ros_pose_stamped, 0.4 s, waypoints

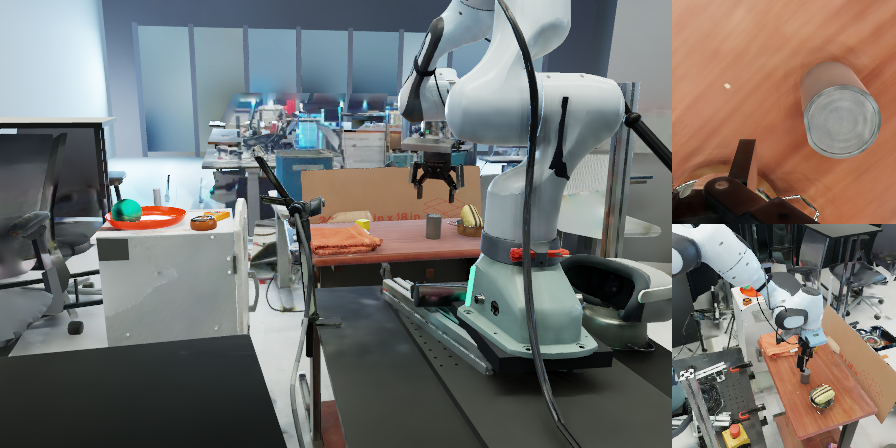R 569 -36 103, 0 0 -100, 64 76 0, 87. Camera -751 383 374, 97 -11 -24, -11 -99 0
pose: {position: {x: 0.5694, y: -0.0365, z: 0.1031}, orientation: {x: 0.343, y: 0.939, z: 0.001, w: 0.001}}
gripper: {position: 0.0874}

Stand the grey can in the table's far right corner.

pose: {position: {x: 0.5691, y: -0.0364, z: 0.0396}, orientation: {x: 0.343, y: 0.939, z: 0.000, w: -0.001}}
